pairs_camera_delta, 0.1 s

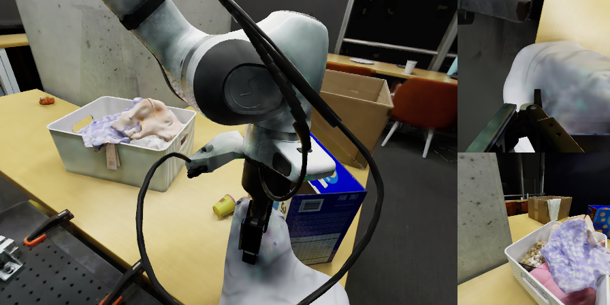R 42 160 436, -12 92 38, 30 -33 89, 56. Camera 544, 7 -84 -54

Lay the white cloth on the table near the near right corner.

position x=+9 y=+3 z=+4 rotation rx=+0.7 ry=+0.2 rz=+0.6 grip=-39
